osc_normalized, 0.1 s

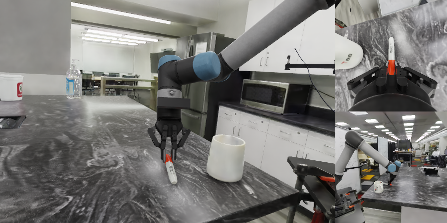R 591 -14 35, -16 36 -92, 91 41 0, 17. Camera 464 529 283, 24 -95 -20, -96 -27 8

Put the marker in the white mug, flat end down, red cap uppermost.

[-0.011, -0.004, 0.140, -0.138, -0.058, 0.000, 1.00]
